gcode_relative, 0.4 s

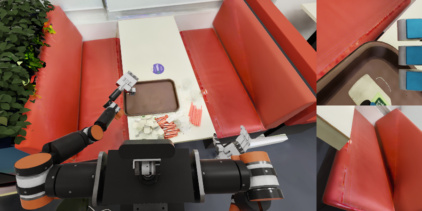R 284 -482 63, 78 -1 -63, -1 100 -3, 142, tips -102 -34 149, -164 -200 127, -135 -219 125, -105 -237 123. L 698 152 34, 22 29 -93, 98 -8 21, 34, tips -100 66 136, -97 112 134, -70 127 131, -41 136 123. Camera -94 -22 1142, 50 -3 -87, -3 -100 2

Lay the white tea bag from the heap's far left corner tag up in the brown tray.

T2 G91 G1 X-0.2 Y-1.8 Z32.5 A-0.8 B-3.3 C-0.2 S56.7
T2 M100 (thumb) -0.6 -4.9 2.8
T2 M100 (index) -9.9 15.8 6.6
T2 M100 (middle) -9.3 16.0 7.0
T2 M100 (ring) -8.1 15.5 8.8
